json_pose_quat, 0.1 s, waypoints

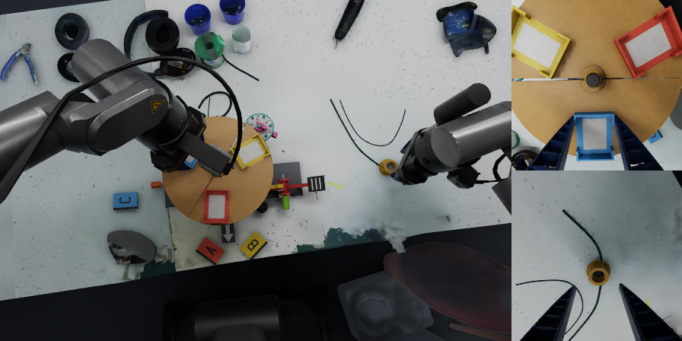R 358 -396 64, 3 3 -100, -82 57 -1, 57. L 404 51 162, -13 -18 -98, -81 59 0, 50. Camera 241 -57 859, 17 -2 -99, -11 -99 0
{"right": {"position": [0.358, -0.396, 0.064], "rotation": [0.020, -0.464, 0.886, 0.005], "gripper": 0.057}, "left": {"position": [0.404, 0.051, 0.162], "rotation": [0.099, 0.448, -0.887, 0.050], "gripper": 0.050}}

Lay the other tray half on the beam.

{"right": {"position": [0.357, -0.395, 0.064], "rotation": [0.021, -0.462, 0.887, 0.005], "gripper": 0.056}, "left": {"position": [0.403, 0.049, 0.162], "rotation": [0.104, 0.446, -0.887, 0.054], "gripper": 0.038}}
